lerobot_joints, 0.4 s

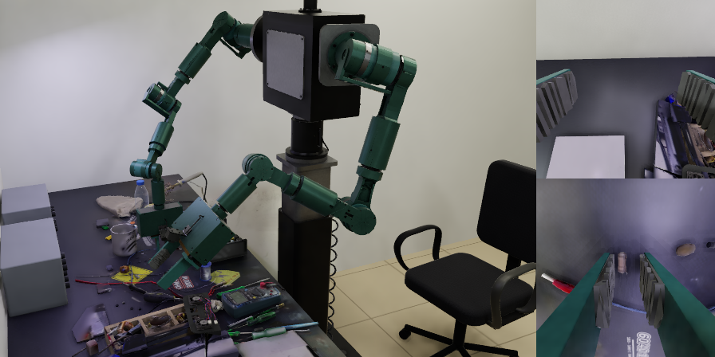R joints -52 76 15 -41 53 54 -44, 405 -256 18, 0 -1 -100, 100 4 0, 20. L joints 72 83 -88 -103 6 73 -16, 567 451 343, 76 -1 -65, -3 -100 -1, 80. Torso joints 161. Base. Camera 772 1423 900, -39 -85 -34, -91 42 0
{"right_j1.pos": -52.0, "right_j2.pos": 76.5, "right_j3.pos": 15.1, "right_j4.pos": -41.2, "right_j5.pos": 53.0, "right_j6.pos": 53.5, "right_j7.pos": -44.0, "right_grip.pos": 25, "left_j1.pos": 72.2, "left_j2.pos": 83.5, "left_j3.pos": -88.1, "left_j4.pos": -102.9, "left_j5.pos": 6.0, "left_j6.pos": 72.6, "left_j7.pos": -16.2, "left_grip.pos": 100, "t1.pos": 160.7, "forward.pos": 0.0, "left.pos": 0.0, "turn_left.pos": 0.0}

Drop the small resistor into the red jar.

{"right_j1.pos": -52.0, "right_j2.pos": 76.3, "right_j3.pos": 14.9, "right_j4.pos": -41.8, "right_j5.pos": 52.9, "right_j6.pos": 53.4, "right_j7.pos": -43.6, "right_grip.pos": 24, "left_j1.pos": 72.2, "left_j2.pos": 83.5, "left_j3.pos": -88.1, "left_j4.pos": -102.9, "left_j5.pos": 6.0, "left_j6.pos": 72.6, "left_j7.pos": -16.2, "left_grip.pos": 100, "t1.pos": 160.7, "forward.pos": 0.0, "left.pos": 0.0, "turn_left.pos": 0.0}
